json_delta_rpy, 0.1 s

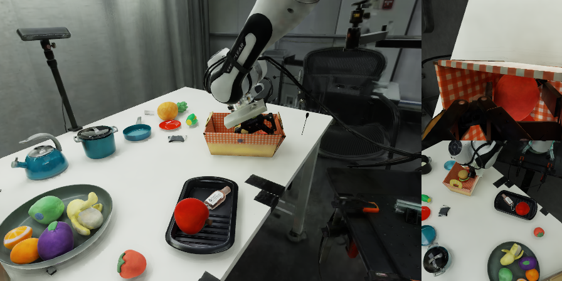R 384 -360 38, -48 2 -88, 87 -3 -48, 62. Camera 461 407 472, 13 -87 -48, -99 -13 -3

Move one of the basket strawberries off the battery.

{"arm": {"position": {"x": 0.6, "y": 0.2, "z": 0.4}, "grip": 0.66}}
